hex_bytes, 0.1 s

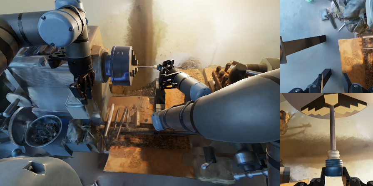R 104 581 645, -38 33 86, 2 -93 37, 29. L -209 485 372, -3 94 -34, 19 34 92, 36. Camera 758, -1 77 63, 100 2 0

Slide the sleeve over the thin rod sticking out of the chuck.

82A7FE813800800800FFF800800800800800800952
